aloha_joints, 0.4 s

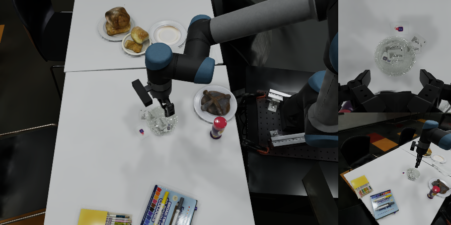R joints -187 -73 106 -122 -90 -42, 564 66 177, -1 0 -100, 57 -82 0, 85. Camera 505 546 1060, 3 -46 -89, -100 -7 0
[-3.263, -1.273, 1.848, -2.137, -1.571, -0.727, 1.00]

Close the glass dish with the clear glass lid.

[-3.263, -1.277, 1.848, -2.136, -1.571, -0.727, 0.99]
